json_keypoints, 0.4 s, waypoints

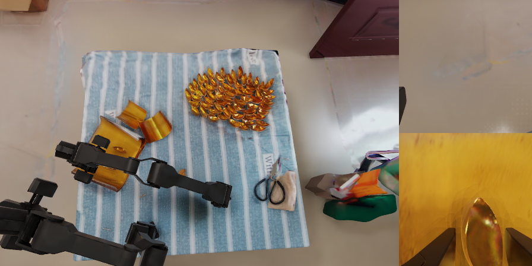R 358 245 40, 21 20 -96, 68 -74 -1, 28. L 233 398 301, 55 53 -64, 69 -72 -1, 86. Camera 13 -69 1062, 24 -12 -96, -44 -90 0
{"right": {"points": [333.2, 220.4, 154.6, 342.2, 262.1, 40.0, 374.7, 226.9, 39.7]}, "left": {"points": [167.5, 333.7, 378.4, 270.1, 359.5, 300.8, 196.7, 436.0, 301.6]}}

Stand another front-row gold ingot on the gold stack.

{"right": {"points": [330.2, 210.6, 198.5, 339.0, 253.1, 84.1, 372.1, 217.5, 83.7]}, "left": {"points": [167.5, 333.8, 378.4, 270.0, 359.6, 300.8, 196.6, 436.0, 301.6]}}
